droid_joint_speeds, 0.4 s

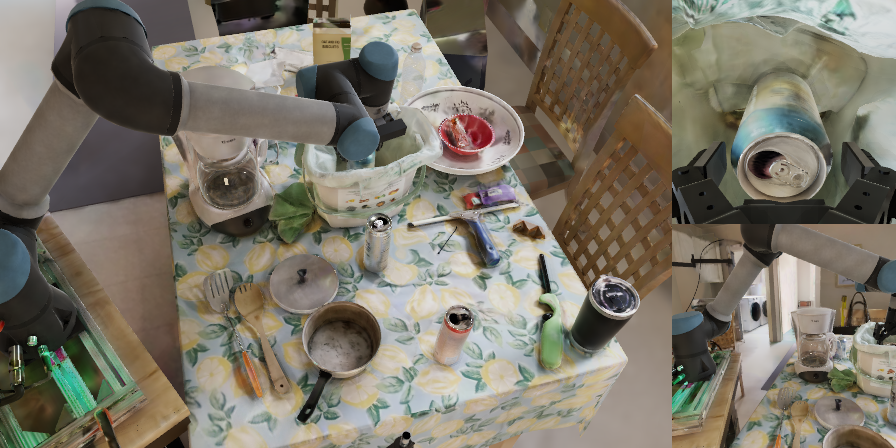R joints -201 -48 72 -113 -80 83, 752 -95 177, 3 17 -98, -97 23 1, 75. Camera 69 -816 1141, 41 48 -78, 77 -64 0

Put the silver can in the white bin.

[0.00, -0.05, -0.07, 0.12, 0.00, 0.00, 0.11]
